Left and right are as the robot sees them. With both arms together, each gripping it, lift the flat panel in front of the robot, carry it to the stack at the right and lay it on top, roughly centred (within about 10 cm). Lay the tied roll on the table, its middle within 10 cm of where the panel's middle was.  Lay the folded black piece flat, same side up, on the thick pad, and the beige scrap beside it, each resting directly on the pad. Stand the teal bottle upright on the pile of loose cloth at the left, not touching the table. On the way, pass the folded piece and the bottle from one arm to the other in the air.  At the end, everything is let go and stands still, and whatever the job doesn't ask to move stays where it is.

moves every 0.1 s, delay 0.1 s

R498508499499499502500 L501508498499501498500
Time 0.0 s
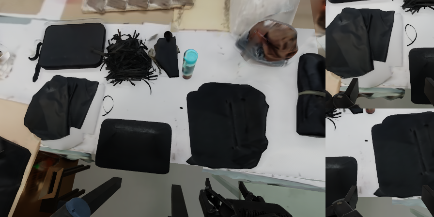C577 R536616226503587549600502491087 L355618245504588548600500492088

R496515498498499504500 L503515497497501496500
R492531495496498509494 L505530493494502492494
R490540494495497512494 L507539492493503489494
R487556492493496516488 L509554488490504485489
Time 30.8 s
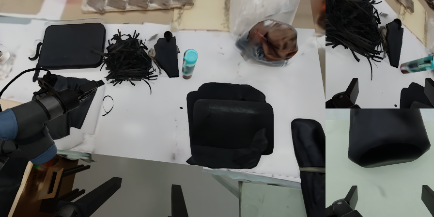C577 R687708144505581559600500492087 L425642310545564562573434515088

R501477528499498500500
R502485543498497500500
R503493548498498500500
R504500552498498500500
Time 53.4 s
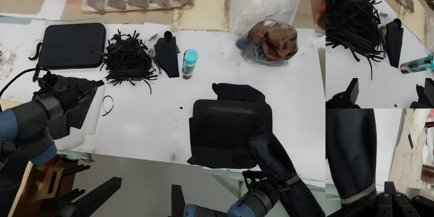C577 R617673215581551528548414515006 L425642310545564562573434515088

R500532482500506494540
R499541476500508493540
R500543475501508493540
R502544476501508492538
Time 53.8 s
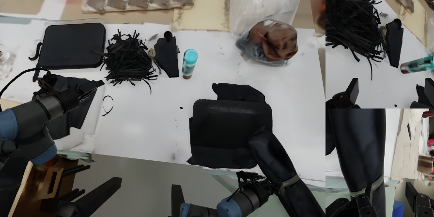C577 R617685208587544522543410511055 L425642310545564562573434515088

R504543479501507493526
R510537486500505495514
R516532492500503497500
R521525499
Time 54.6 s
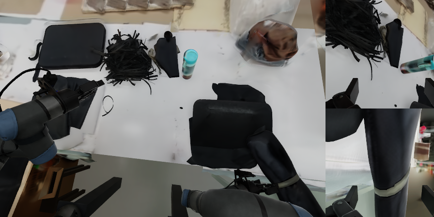C577 R627707202592536515536407506087 L425642310545564562573434515088

R503503500
hold
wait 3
R508498500
R516496501
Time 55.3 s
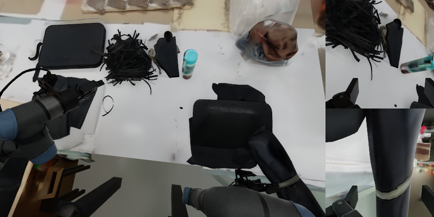C577 R628709202592536515536407507087 L425642310545564562573434515088

R522497502
R521500502
R520504502
R518506502
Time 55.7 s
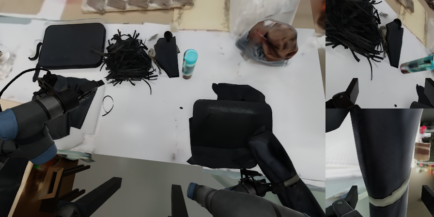C577 R635708203592536515536407506087 L425642310545564562573434515088

R518507503
R518507503
R518507503
R517507502
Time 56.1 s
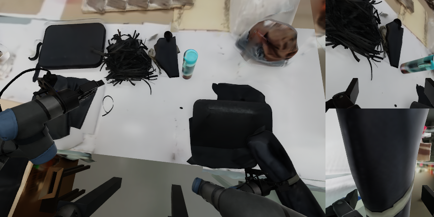C577 R642710204592536515535407506087 L425642310545564562573434515088

R516506502
R515506502
R509504501500500500460
R504502500500500500460
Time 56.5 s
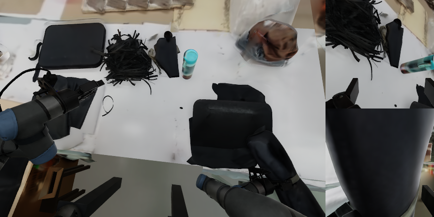C577 R647713204592536515535407506086 L425642310545564562573434515088

R501500500500500500460
R500502500500500501460
R500502500500500501460
R500502500500500501460
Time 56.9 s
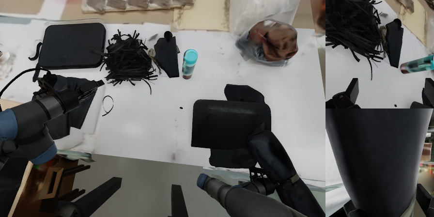C577 R648712205592536515535407506073 L425642310545564562573434515088

R500502500499500500460
hold
hold
hold
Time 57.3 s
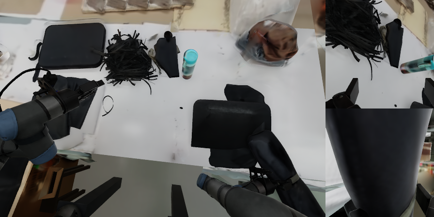C577 R648712204592535514535406506072 L425642310545564562573434515088

hold
R500497500
R500492500
R500487500
R500486500500500500460
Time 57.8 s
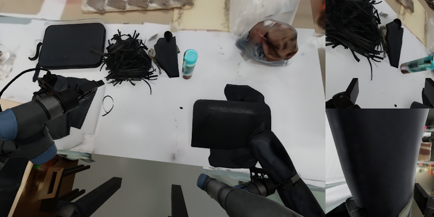C577 R648711204592536514535407506066 L425642310545564562573434515088

R500486500500500500460
R500486500500500500460
R500485500500500500460
R500485500500500500460
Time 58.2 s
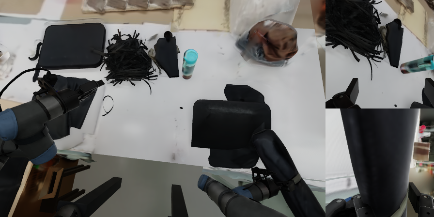C577 R648706204592536514535407506053 L425642310545564562573434515088

R501484501501500500460
R501484501501500500460
R500476501501500500460
R498469499
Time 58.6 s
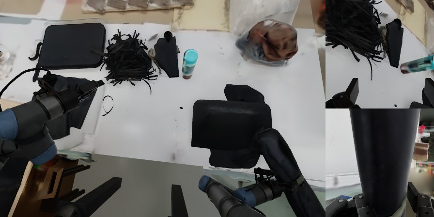C577 R648701205592536514536407506051 L425642310545564562573434515088

R498460500
R497458500
R498465501
R498474500
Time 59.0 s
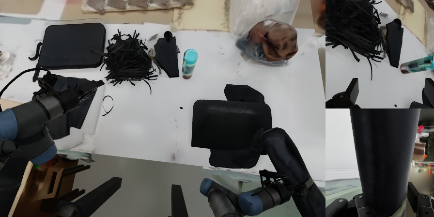C577 R647688205592536514536407506051 L425642310545564562573434515088

R499487500
R500493500
hold
hold
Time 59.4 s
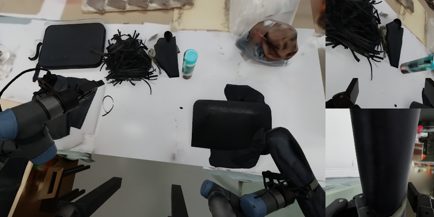C577 R646683205592536515536407506051 L425642310545564562573434515088

R494495502499499500490
R487491505498497500490
R474483510496495500490
R467479513495493500490
R454475517494491500490
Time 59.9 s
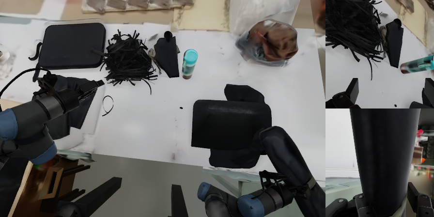C577 R640680207591537517536407511051 L425642310545564562573434515088

R447476519494490501490
R438481519495489501490
R436488518497488501490
R432495517498488501490
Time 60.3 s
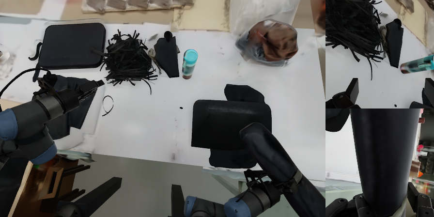C577 R621672214588539526534409522051 L425642310545564562573434515088

R432497517499488501490
R431498516499488501490
R432498516500488501490
R431498517500488501490
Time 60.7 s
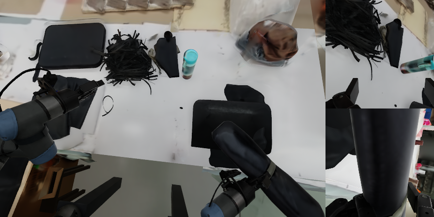C577 R595672220583541538532410529051 L425642310545564562573434515088

R431498517500489501490
R431498517499488501490
R431498517499488501490
R430497518499488501490
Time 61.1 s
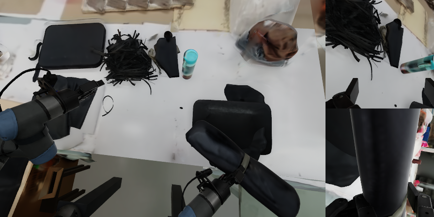C577 R570672225575543549528411535051 L425642310545564562573434515088

R432498518500488501490
R431498518500488502490
R431499518499488502490
R431499517499489501490
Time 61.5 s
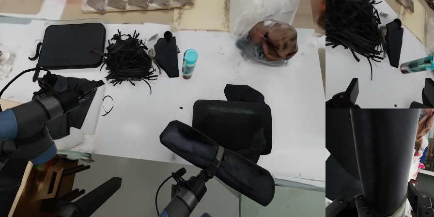C577 R545671232566545560523411540051 L425642310545564562573434515088

R432500517498489501490
R432502517499489501490
R432503517498489501490
R433505516499490501490
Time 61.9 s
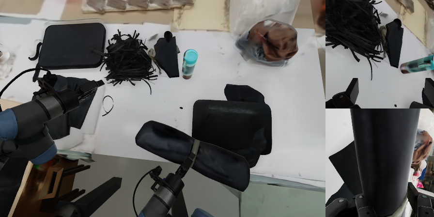C577 R520672238557547568519412545051 L425642310545564562573434515088

R433506515499491501490
R434508515499492501490
R434510515498492500490
R435511514498492500490
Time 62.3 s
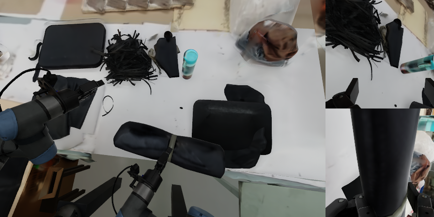C577 R496674243548548573514413548051 L425642310545564562573434515088

R435512513498492500490
R436513513499493501490
R436514513499494501490
R436515513499494501490
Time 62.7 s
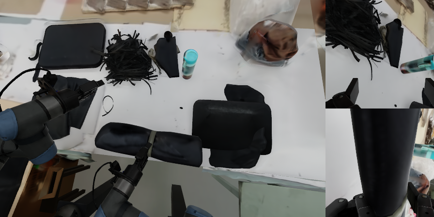C577 R473679248541550576510414551051 L425642310545564562573434515088

R436515513498493500490
R445519512498494500490
R453523510498495500490
R473528506
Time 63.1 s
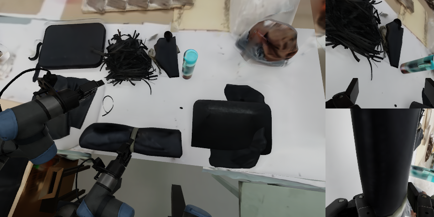C577 R451685252535552578506416553051 L425642310545564562573434515088

R486531503
R498527500499500500490
R500522500
R500516498499500500514
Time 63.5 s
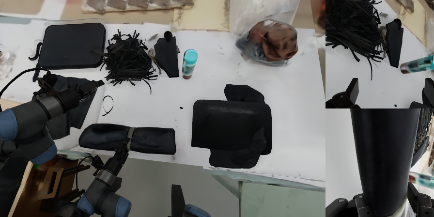C577 R445695253533553578506416554051 L425642310545564562573434515088

R500515496500500500509
R500514493500500500519
R499515492500500500515
R499515492500500500518
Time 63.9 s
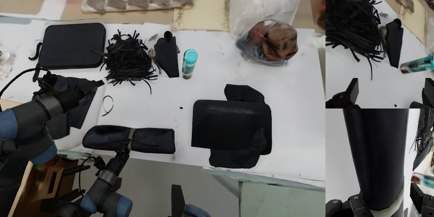C577 R445701252533553578506416555065 L425642310545564562573434515088

R499516492500500500510
R500514493500500500517
R500514494499500500508
R500508496499500500508
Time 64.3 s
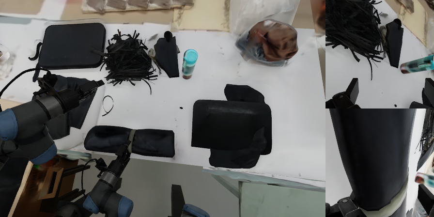C577 R445706249533553578506416555083 L425642310545564562573434515088

R500504498
hold
hold
hold
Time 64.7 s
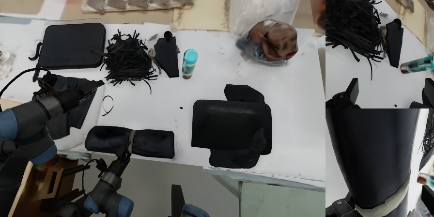C577 R445707248533554578506417555087 L425642310545564562573434515088

hold
R499500492
R498499484
R497498475
R497496472
R498481470501498505500
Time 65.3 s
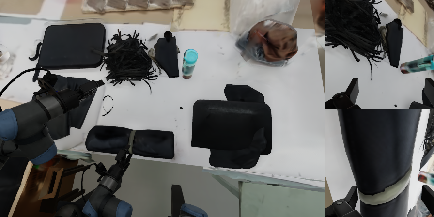C577 R444707242533554578505417555087 L425642310545564562573434515088

R500466471501496509500
R506445485500496518500
R510435498499497523500
R518434523498504528500
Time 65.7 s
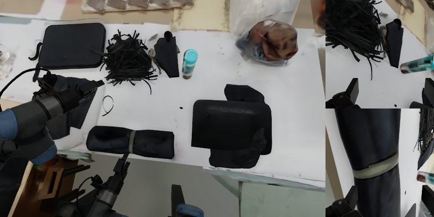C577 R445693234522557579515418555087 L425642310545564562573434515088

R522442537497509528500
R528453553496514528500
R529459556496514527500
R532474563496514524500
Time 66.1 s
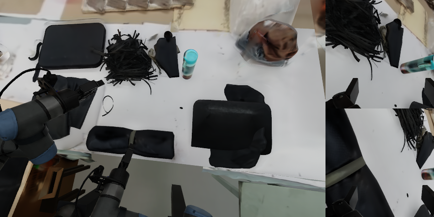C577 R453673248509566575549432554087 L425642310545564562573434515088

R533486566496514520500
R534501568496513516500
R534507568496513514500
R534512568497512512500
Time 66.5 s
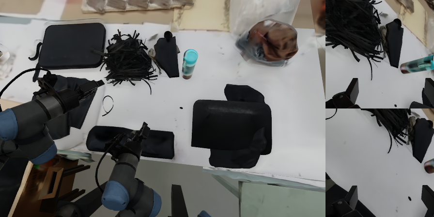C577 R465668272504571570573450547087 L425642310545564562573434515088

R534512569497513512500
R534512569497513512500
R535512569496513512500
R535512568497512512500
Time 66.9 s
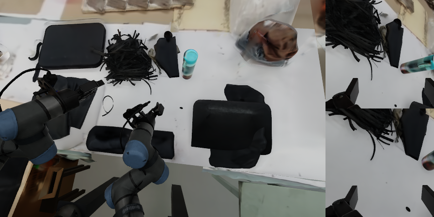C577 R478673297504575566586464536087 L425642310545564562573434515088

R535513568497512512500
R534514568497513512500
R534514568496513512500
R528527562497510510500
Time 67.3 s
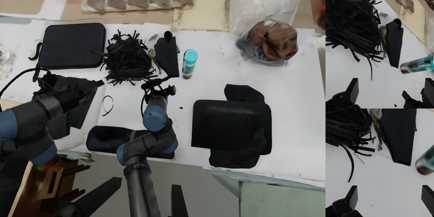C577 R490677322503578563595479523087 L425642310545564562573434515088

R523539557498508508500
R512548542499504504500
R506546531
R500537517
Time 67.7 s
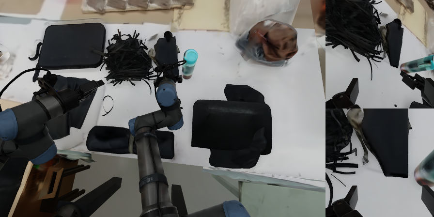C577 R497690341501580560598488514087 L425642310545564562573434515088

R501526512
R501512506
R501505503
hold
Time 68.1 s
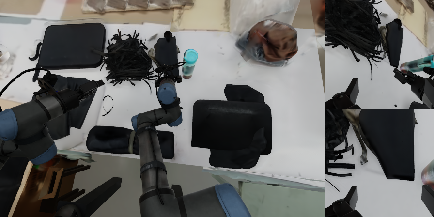C577 R497699345501580560598488514087 L425642310545564562573434515088

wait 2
R498502508
R495503516501501499500
R490506532501501497493
R487509541502501496493
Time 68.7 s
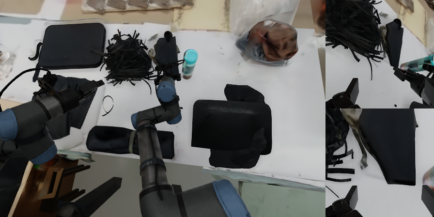C577 R496700349502579561598487514087 L425642310545564562573434515088

R484510551503501495488
R483511552503501495494
R482511554503501495490
R483511553502501495495
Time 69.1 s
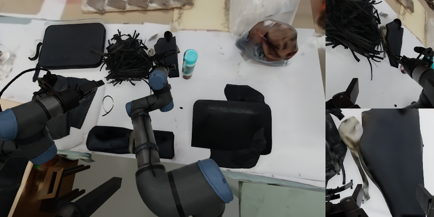C577 R491703367507577564597481512075 L425642310545564562573434515088

R486515547502501496493
R489519540501501497500
R493524528
R496524521
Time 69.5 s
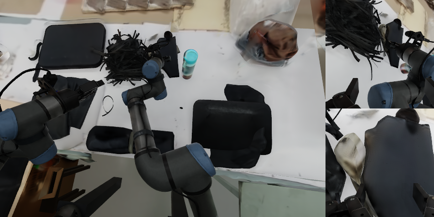C577 R486708384511575565597477510067 L425642310545564562573434515088

R498520510
R500519503
R505512497499500499482
R509508496499500499482
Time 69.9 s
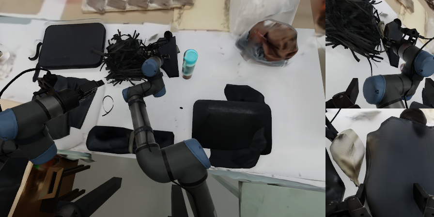C577 R485712388511574567597477510067 L425642310545564562573434515088

R513507495498500499468
R515506494497500499483
R516504494497500499472
R513503495497500499482
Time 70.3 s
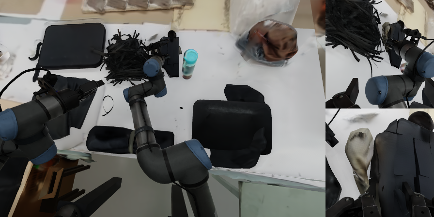C577 R486710388511573567597476510039 L425642310545564562573434515088

R510502495497500499474
R504499497498500499483
R504500497498500499479
R500497500500500500489
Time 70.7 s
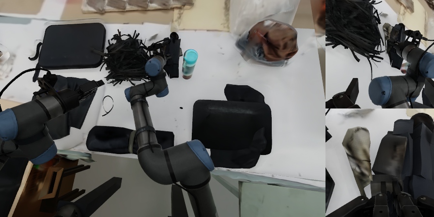C577 R489711387512575565596476510010 L425642310545564562573434515088

R500497500501500500490
R500497500501500500490
R500498500
R500497500
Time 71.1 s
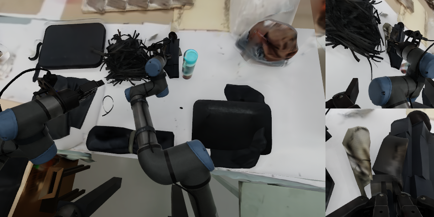C577 R489711387512575566596476510010 L425642310545564562573434515088

R500498500
hold
hold
R498493500
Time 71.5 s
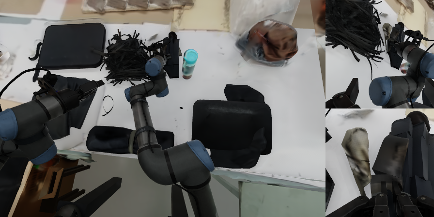C577 R489710387512574566596476510010 L425642310545564562573434515088

R497486500
R495477499
R494471499
R491465496
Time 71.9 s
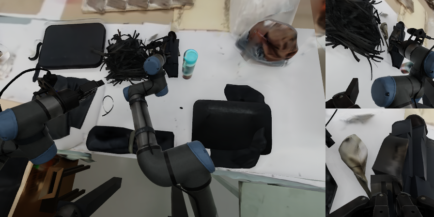C577 R488705387512574566596476510010 L425642310545564562573434515088

R490463493
R488464488
R488468485
R490476487
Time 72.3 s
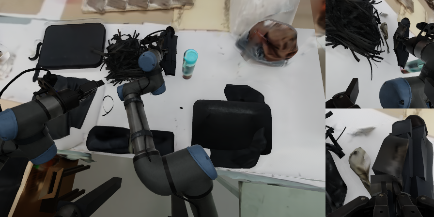C577 R485692384512574566596476510010 L425642310545564562573434515088

R493483491
R497492496
R498497498
hold
